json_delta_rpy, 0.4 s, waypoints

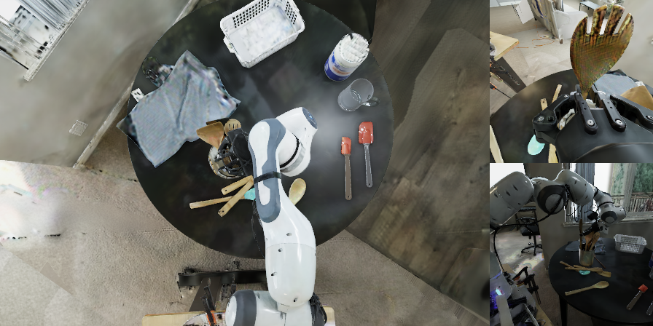R 650 24 271, -29 77 -57, 93 36 2, 23. Camera 578 -54 1390, 7 -1 -100, -5 -100 0

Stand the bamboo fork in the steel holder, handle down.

{"arm": {"position": {"x": 2.8, "y": 0.1, "z": -56.3}, "rotation": {"roll": -4.3, "pitch": -0.9, "yaw": -0.6}, "grip": 0.00}}
